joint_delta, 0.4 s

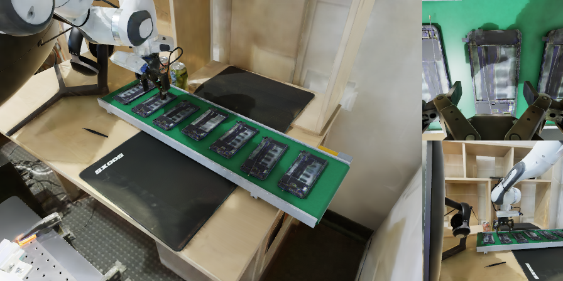R joints 16 46 2 -83 -3 129 22, 686 214 78, -1 -2 -100, -7 -100 2, 88. Camera 102 -468 646, 60 44 -67, 59 -81 -1

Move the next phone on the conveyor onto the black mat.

R490489507451504551481501
